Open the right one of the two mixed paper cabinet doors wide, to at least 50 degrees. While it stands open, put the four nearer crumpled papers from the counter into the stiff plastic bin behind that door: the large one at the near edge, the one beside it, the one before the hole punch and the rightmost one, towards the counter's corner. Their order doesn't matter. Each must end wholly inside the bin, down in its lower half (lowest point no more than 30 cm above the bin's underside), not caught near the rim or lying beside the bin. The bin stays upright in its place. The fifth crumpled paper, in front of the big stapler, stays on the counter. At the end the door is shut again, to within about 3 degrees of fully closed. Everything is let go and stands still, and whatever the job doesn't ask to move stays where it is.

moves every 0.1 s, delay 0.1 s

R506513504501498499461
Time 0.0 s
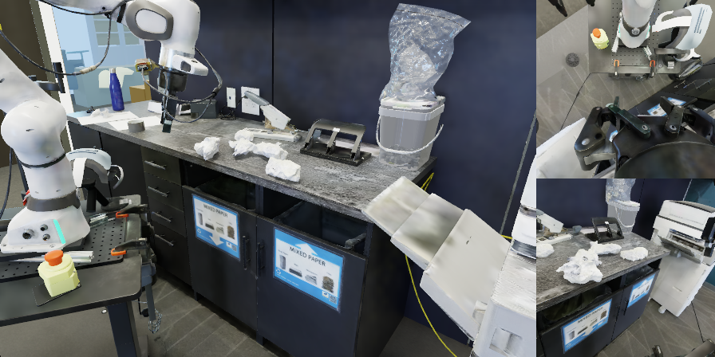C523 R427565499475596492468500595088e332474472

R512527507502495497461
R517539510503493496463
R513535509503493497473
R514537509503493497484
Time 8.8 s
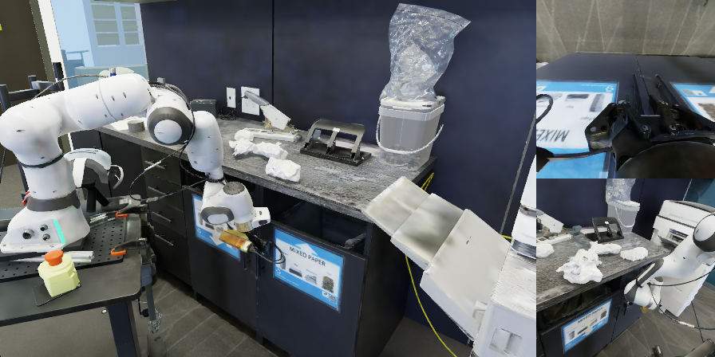C523 R493702545522594527422501562049e432551496

hold
hold
hold
hold
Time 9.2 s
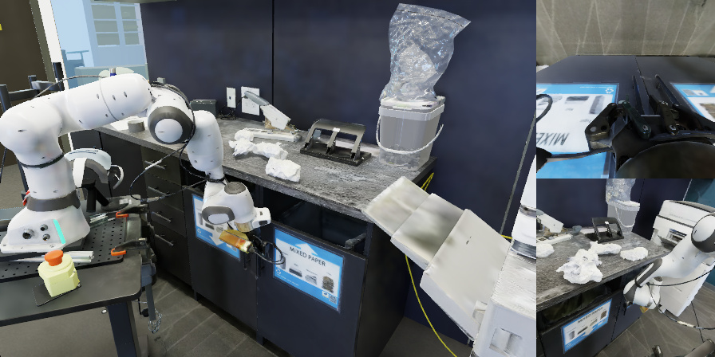C523 R493702546521594526423500564049e432551497

R500499498
R500499498
hold
hold
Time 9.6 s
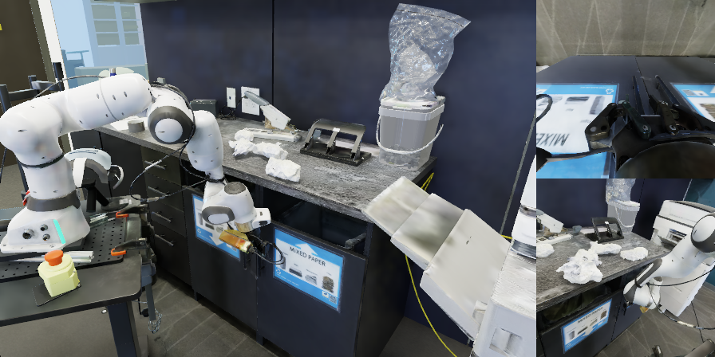C523 R493702545521594525423500564049e432551498

R500498500500500500460
R500498500500500500460
R500498500500500500460
R500498500500500500465
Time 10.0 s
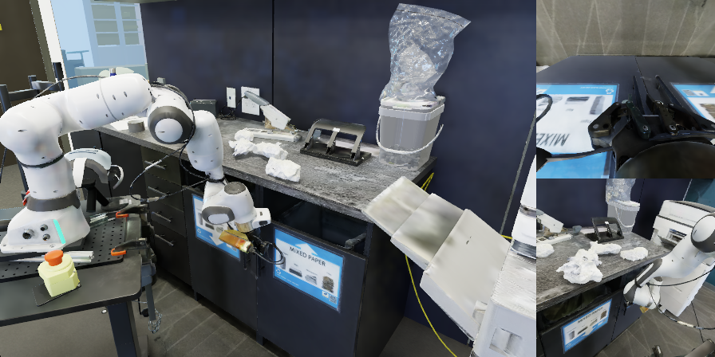C523 R493702545521594525423500564026e432551498

R500498500500500500475
R500498500500500500485
R497498496500498500488
R493499491500497500488
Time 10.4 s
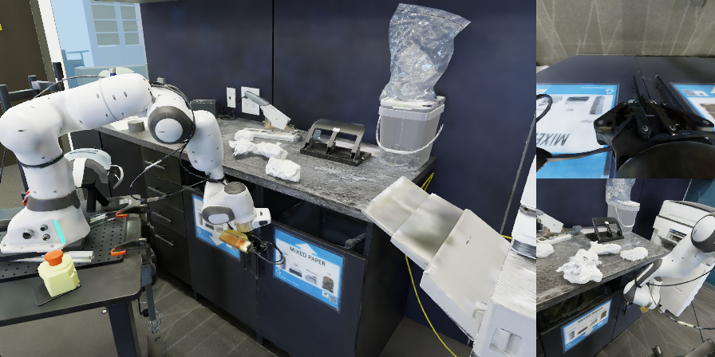C523 R493702545521594525423500564013e432551497

R487499482500494500488
R482499473500491500490
R476499462500488500490
R473499455501486500490
R477499461501488499490
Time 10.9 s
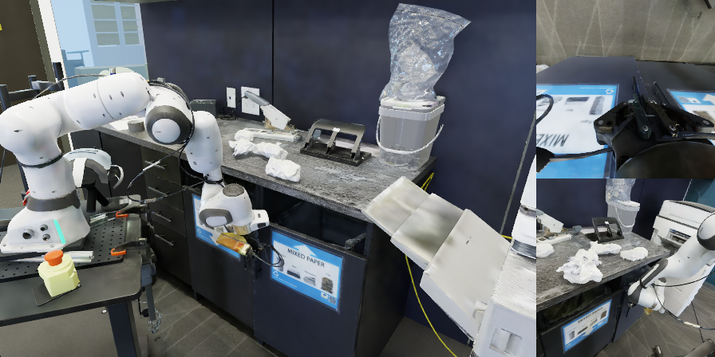C523 R489702539518595526419500558013e433549491

R478499459501488499490
R479499459501487498490
R481499460501488498490
R481499457501487498490
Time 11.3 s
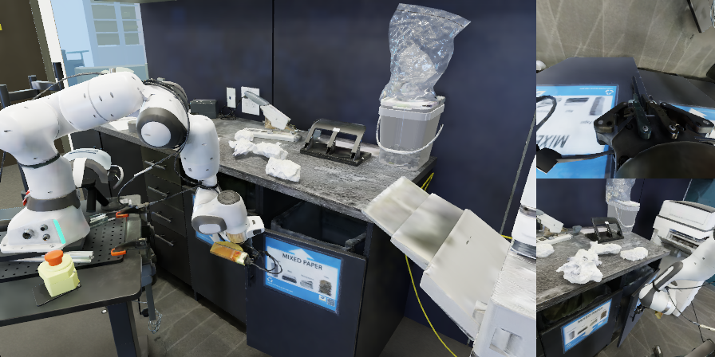C523 R483702528514595529412499548013e434547478

R482499454501486498490
R483499453501486498490
R484498452501485499490
R486498452501485499490
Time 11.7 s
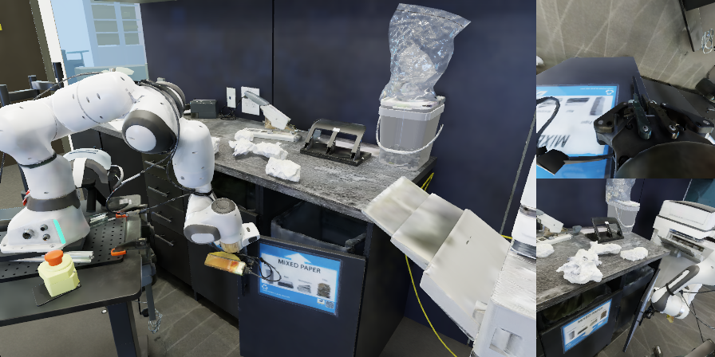C523 R478702514511595530407499537013e433546465

R487498452501485499490
R491498465501488499490
R493498466501488499490
R494498466502487499490
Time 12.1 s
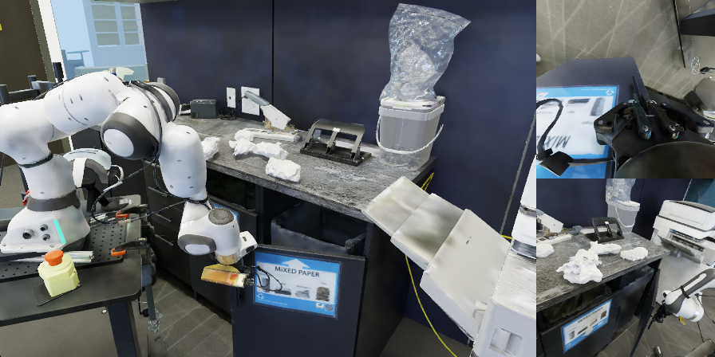C523 R474702498507595531403499524013e429544451

R494498463502485499490
R495498470502487499490
R496498468502487499490
R497498468502486499490
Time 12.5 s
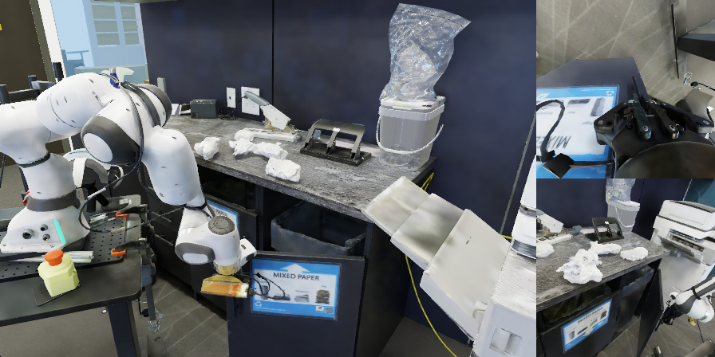C523 R474702487504595531401499514013e425544442

R498498465502484499490
R498498473503487499490
R499498472503486499490
R500498470503486499490
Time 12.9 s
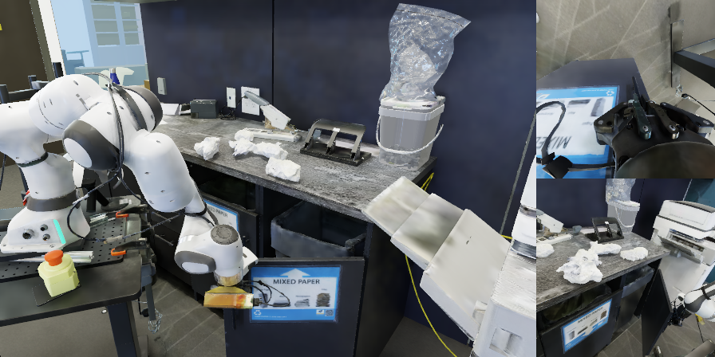C523 R474702473500595531400500502013e420544434

R501498466503484500490
R500498474503486499490
R502498471503486499490
R503498470503485500490
